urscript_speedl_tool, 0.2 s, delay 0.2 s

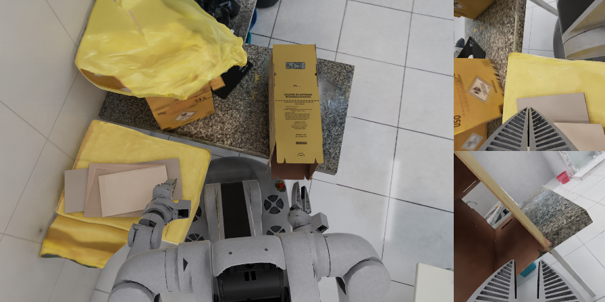R 254 1399 361, 5 32 94, 73 64 -26, 32. L -213 1303 365, 9 72 69, -9 69 -71, 0. Camera 1442, -2 94 34, 100 2 0

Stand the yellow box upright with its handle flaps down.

speedl(in_tool([-0.024, -0.002, 0.004, 0.12, -0.09, 0.63]), a=5) # right
rq_move(183) # right
speedl(in_tool([0.000, 0.000, 0.000, 0.00, 0.00, 0.00]), a=5) # left
rq_move(255) # left
